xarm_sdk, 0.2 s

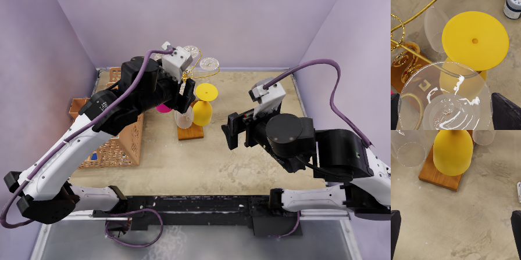R 165 -109 410, 84 41 -34, 44 -90 -1, 86. L 281 43 392, 71 -58 -39, -64 -77 -3, 69. Camera -112 11 859, 48 -1 -88, 0 -100 0
right.set_servo_cartesian([164.7, -109.2, 410.2, -179.0, -69.9, 24.9])
right.set_gripper_position(844)
left.set_servo_cartesian([281.3, 42.7, 391.6, -176.3, -67.2, -43.3])
left.set_gripper_position(679)

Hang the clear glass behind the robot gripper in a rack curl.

right.set_servo_cartesian([164.8, -111.2, 412.1, -178.7, -70.1, 24.4])
right.set_gripper_position(849)
left.set_servo_cartesian([281.2, 43.3, 390.4, -175.3, -66.7, -44.8])
left.set_gripper_position(523)
